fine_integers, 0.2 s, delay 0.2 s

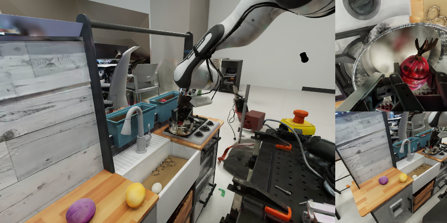R 728 -238 177, 22 9 -97, 11 99 12, 40. Camera 299 455 542, 55 -76 -34, -81 -58 0
72808,-23776,17708,1768,29164,1519,4002

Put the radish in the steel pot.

73748,-24088,17565,2038,28725,1792,25
